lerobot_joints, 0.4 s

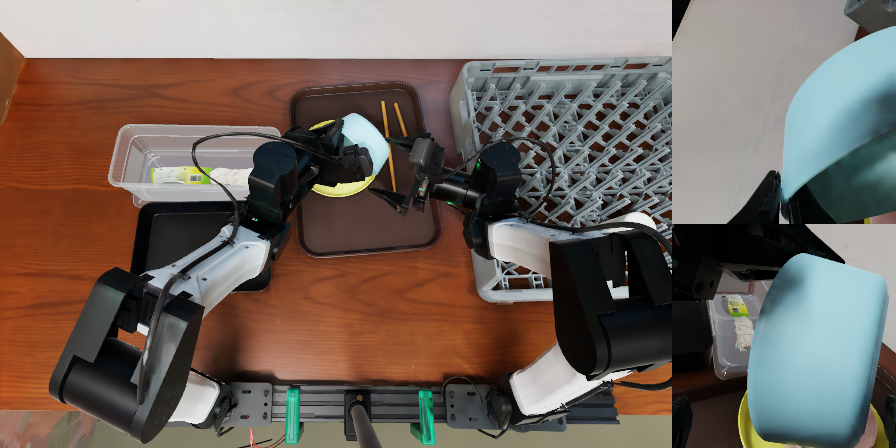R joints 11 107 43 51 -58 -20, 391 -44 164, 38 92 -13, 92 -35 17, 90. L joints -23 97 45 42 9 63, 440 36 210, 84 -52 -15, -36 -33 -87, 4. Camera 64 36 792, 33 1 -94, 1 -100 0
{"right_j1.pos": 10.8, "right_j2.pos": 106.6, "right_j3.pos": 43.2, "right_j4.pos": 50.5, "right_j5.pos": -58.2, "right_j6.pos": -19.8, "right_grip.pos": 99, "left_j1.pos": -23.4, "left_j2.pos": 96.7, "left_j3.pos": 44.9, "left_j4.pos": 41.9, "left_j5.pos": 8.7, "left_j6.pos": 62.7, "left_grip.pos": 5}

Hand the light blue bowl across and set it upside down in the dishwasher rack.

{"right_j1.pos": 10.9, "right_j2.pos": 107.1, "right_j3.pos": 45.0, "right_j4.pos": 50.9, "right_j5.pos": -56.4, "right_j6.pos": -19.5, "right_grip.pos": 100, "left_j1.pos": -23.4, "left_j2.pos": 96.7, "left_j3.pos": 44.9, "left_j4.pos": 41.9, "left_j5.pos": 8.7, "left_j6.pos": 62.7, "left_grip.pos": 0}
